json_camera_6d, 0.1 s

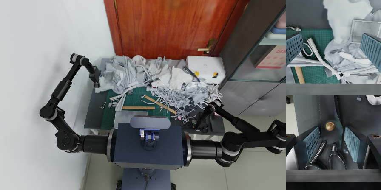R 445 267 1385, 1 49 87, 0 -87 49, 41. L -361 -112 1381, 2 29 96, 5 -96 29, 82. Camera 1360, -1 -49 -87
{"right": {"position": [0.445, 0.267, 1.385], "rotation": [-1.000, 0.007, 0.006, -0.003, -0.871, 0.491], "gripper": 0.041}, "left": {"position": [-0.361, -0.112, 1.381], "rotation": [-0.999, -0.037, 0.036, 0.046, -0.956, 0.291], "gripper": 0.082}}

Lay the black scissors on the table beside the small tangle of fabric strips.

{"right": {"position": [0.445, 0.267, 1.385], "rotation": [-1.000, 0.007, 0.006, -0.003, -0.871, 0.491], "gripper": 0.048}, "left": {"position": [-0.361, -0.112, 1.381], "rotation": [-0.999, -0.038, 0.034, 0.047, -0.955, 0.291], "gripper": 0.084}}
